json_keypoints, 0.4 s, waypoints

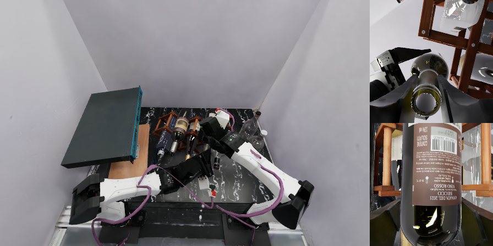R 336 -104 263, 80 -6 -60, -20 -97 -16, 72. L 239 -88 255, 59 -74 -33, 14 49 -86, 27. Camera -83 27 875, 63 -1 -78, 2 -100 3
{"right": {"points": [240.8, -95.9, 334.7, 345.8, -59.1, 270.1, 327.1, -148.2, 255.0]}, "left": {"points": [167.8, 0.2, 294.1, 242.3, -76.5, 234.8, 235.8, -99.6, 275.1]}}

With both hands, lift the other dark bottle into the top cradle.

{"right": {"points": [241.4, -94.6, 307.9, 343.2, -62.9, 240.8, 327.4, -136.5, 225.9]}, "left": {"points": [167.7, 0.6, 269.6, 239.6, -79.2, 213.4, 236.1, -95.6, 242.1]}}
